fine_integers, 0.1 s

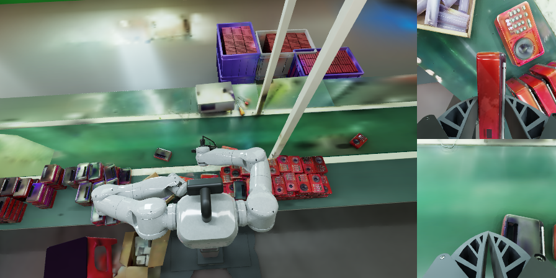R 531 7 77, 64 0 -77, 0 -100 0, 0. L 199 120 126, 9 -7 -99, 76 -64 11, 33. Camera -190 -9 1378, 52 -2 -85, -6 -100 -2
53111,669,7708,29538,59,10697,0,19898,12001,12613,27582,12747,748,3335

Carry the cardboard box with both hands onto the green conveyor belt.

53124,643,7712,29538,59,10697,0,19594,12636,8969,26052,12180,1814,2004
